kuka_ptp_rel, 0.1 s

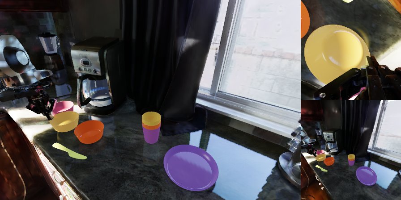R joints 22 3 23 -136 -20 136 14, 376 325 69, 13 -16 -98, -70 69 -21, 2. Camera 209 -399 480, 68 56 -47, 64 -77 1

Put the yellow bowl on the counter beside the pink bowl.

PTP_REL {A1 0.01, A2 0.19, A3 -0.05, A4 -0.05, A5 -0.21, A6 0.21, A7 0.16}
GRIP(0.2)
